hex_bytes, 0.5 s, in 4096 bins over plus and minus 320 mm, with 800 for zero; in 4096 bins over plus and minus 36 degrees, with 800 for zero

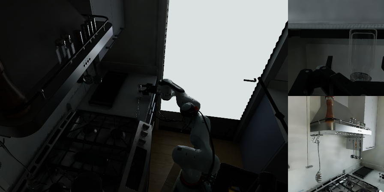R -34 1152 1419, -94 15 30, -31 0 -95, 82. Camera 1205, 0 66 75, 100 0 0

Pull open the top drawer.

83584E5E484F8A8B400F9
